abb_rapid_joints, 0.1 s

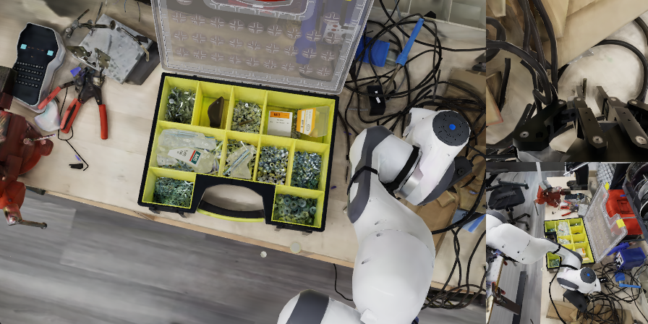R joints -17 51 -1 -83 2 133 -65, 683 -214 16, -2 0 -100, -72 69 1, 23. Camera 359 89 1247, 20 5 -98, 23 -97 0
MoveAbsJ [-16.5,50.5,-0.9,-82.7,2.4,133.2,-65.4], vmax, fine, tool0;
g_MoveTo 23.4;

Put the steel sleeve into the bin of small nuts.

MoveAbsJ [-16.4,51.6,-1.0,-81.6,2.4,134.1,-65.3], vmax, fine, tool0;
g_MoveTo 22.8;
